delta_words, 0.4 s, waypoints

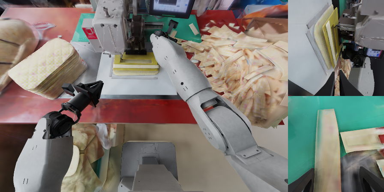R 159 493 551, 41 64 65, 83 3 -56, 65. L -193 405 210, 42 31 85, 9 -95 30, 7. Camera 516, 0 94 35, 100 0 0

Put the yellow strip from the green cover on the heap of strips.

R left 19 up 1 near 3 ccw 2 open 1 L right 0 close 1
